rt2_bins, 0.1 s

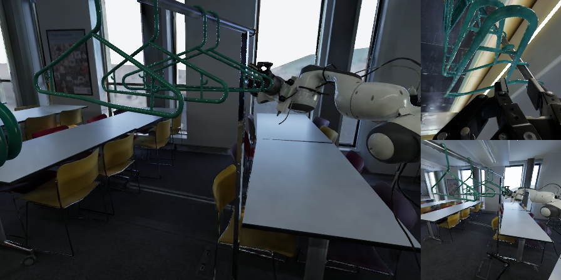R 695 130 698, -15 93 35, -17 -37 91, 32. Camera 56 728 710, 79 -55 -28, -57 -82 1

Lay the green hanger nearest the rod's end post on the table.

0 127 135 131 128 128 128 163
